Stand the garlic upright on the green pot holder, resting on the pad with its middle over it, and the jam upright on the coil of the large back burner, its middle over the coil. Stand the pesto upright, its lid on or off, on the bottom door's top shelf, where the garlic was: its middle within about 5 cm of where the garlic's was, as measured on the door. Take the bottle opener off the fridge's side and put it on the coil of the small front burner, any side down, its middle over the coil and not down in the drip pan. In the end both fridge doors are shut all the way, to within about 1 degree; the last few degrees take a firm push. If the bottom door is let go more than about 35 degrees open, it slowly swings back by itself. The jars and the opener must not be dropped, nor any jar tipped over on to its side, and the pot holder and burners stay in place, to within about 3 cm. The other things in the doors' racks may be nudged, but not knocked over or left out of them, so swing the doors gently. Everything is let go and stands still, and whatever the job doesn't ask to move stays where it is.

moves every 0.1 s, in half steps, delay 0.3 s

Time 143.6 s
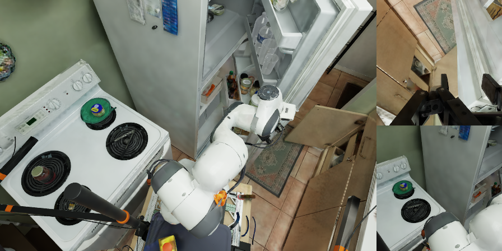C559 R605717376538592512461503592050e499645282

R593536472503516563500e628476648
R592534484511512564500e644492640
R596532496523508562500e659508628
R600530507532502559500e671524615
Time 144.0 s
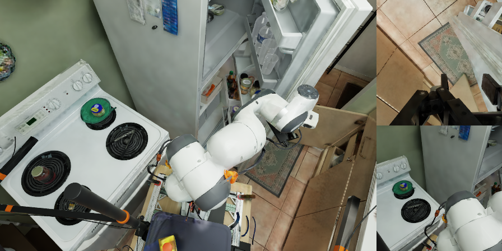C559 R614722367510599506472497596050e507639299

R607526514541498553500e679540596
R613522516548496546500e681556575
R620516513554494538500e681568555
R621512509557492530500e675580536
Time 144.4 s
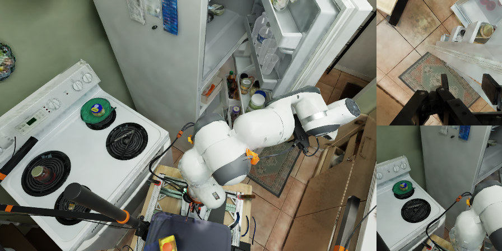C559 R623725367478595521480475595050e525639314

R620508503560492522500e666588518
R617506496559492514500e651592503
R610506489558492508500e638594491
R600504482552492502500e621592484
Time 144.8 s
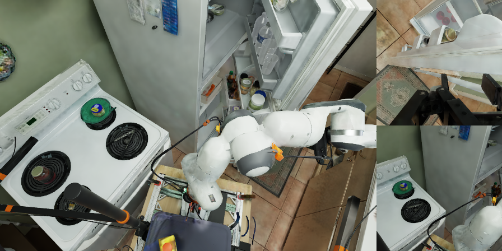C559 R635726371459578548486443581050e547646322

R588504476547492499500e603586479
R574506474538494497500e584578478
R559506475527496497500e565564480
R544510479517496497500e547548484
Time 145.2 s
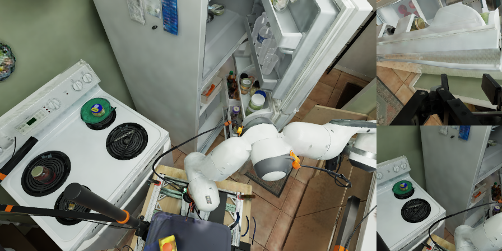C559 R648725371454556568487419557050e565657321

R529510486506498499500e530534492
R520512489
R516512491
R511512491
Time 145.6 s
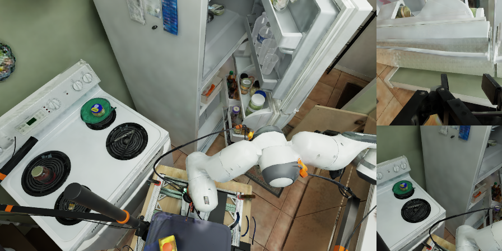C559 R655724368453545576484411542050e573664318

R511514488
R510514490
R507512490
R503508492
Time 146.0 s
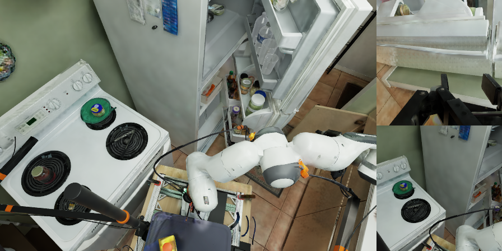C559 R656724369453544576483411541050e574666318

R501504496
hold
hold
R497498498
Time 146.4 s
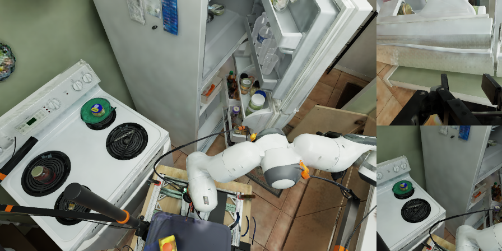C559 R658726368453544576484411542050e575667318

R497500498
R497502498
R497502498
hold
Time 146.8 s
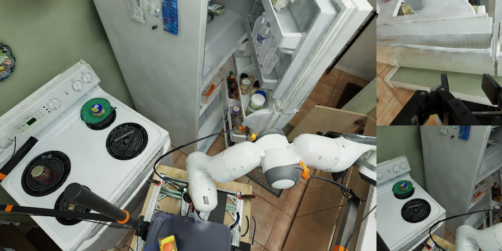C559 R658725368453545576484411543050e576667318

hold
hold
R491494530510498502500
R485488560520498507500
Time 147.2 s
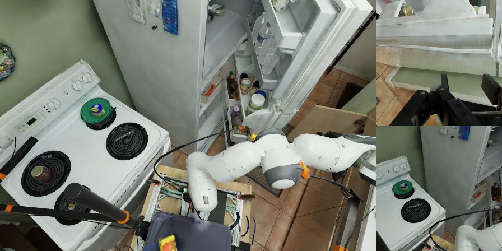C559 R658726367453545576484411543050e576667318

R480484588529498508500
R486488580526500508500
R483488583529502511500
R485486585534502511500
R484480593537502514500
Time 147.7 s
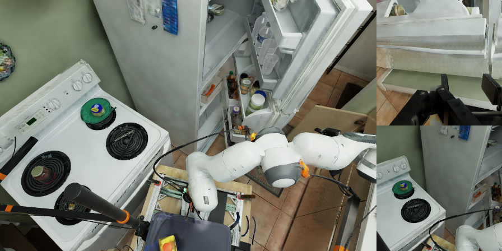C559 R655724374450540577485409538050e576668319

R487484574531502512500
R487484579531502512500
R486482583534504511500
R485480585534504511500
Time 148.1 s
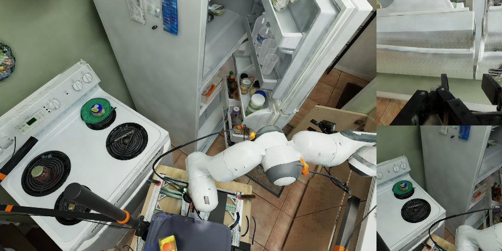C559 R653722385447527580490404526050e577669321

R476482583534502511500
R469484576532502510500
R459488555527502507500
R452490534521502505500
